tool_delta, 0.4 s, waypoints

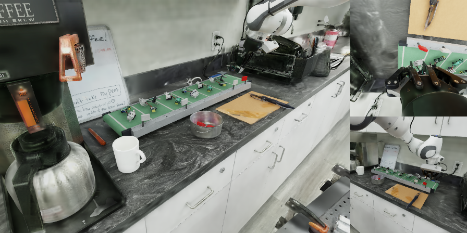R 332 311 1039, -24 95 20, -66 -1 -75, 36. Camera 425, 0 49 87, 100 1 0

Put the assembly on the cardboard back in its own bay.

R500487545501501498464
